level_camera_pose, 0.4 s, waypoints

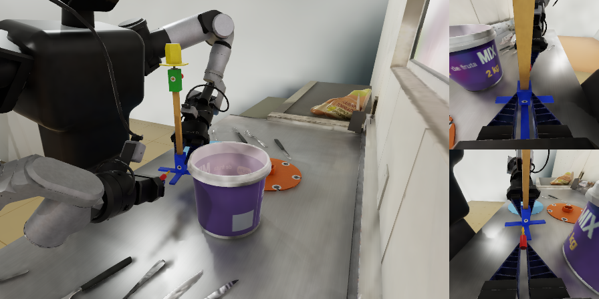R -167 358 591, 28 31 91, 96 -1 -29, 13. L -127 348 693, -21 35 -91, -97 -1 22, 26. Camera 424, 0 41 91, 100 0 0
R458589398528531591596499471013 L468587423479535409403499522026

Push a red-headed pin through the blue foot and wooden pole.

R458590399528531591596499471000 L467587422477535409403499525000
